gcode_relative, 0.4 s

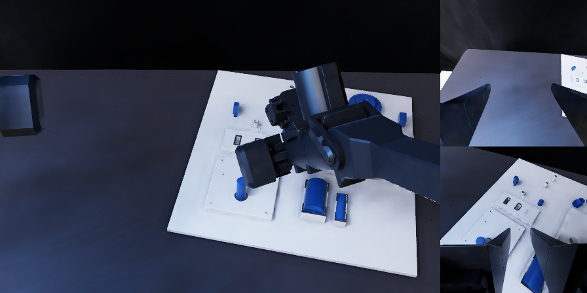R 408 -137 97, 63 19 -76, 30 -95 0, 27. L 350 253 290, 77 1 -63, 1 -100 -1, 86. Camera -103 4 723, 64 -5 -76, -8 -100 0

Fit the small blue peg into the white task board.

T1 G91 G1 X37.7 Y-87.4 Z0.2 A-0.1 B1.0 C-12.6 S27.9
